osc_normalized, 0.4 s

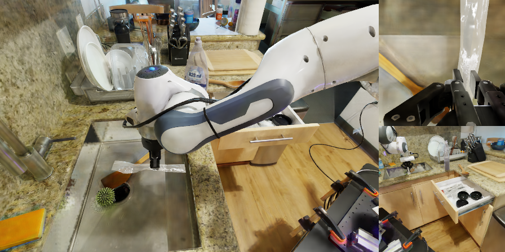R 617 486 152, 3 8 -100, -88 48 1, 16. Camera 262 617 680, 58 -44 -68, -59 -81 2

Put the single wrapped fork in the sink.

[-0.015, -0.024, -0.293, 0.000, 0.000, 0.000, 1.00]
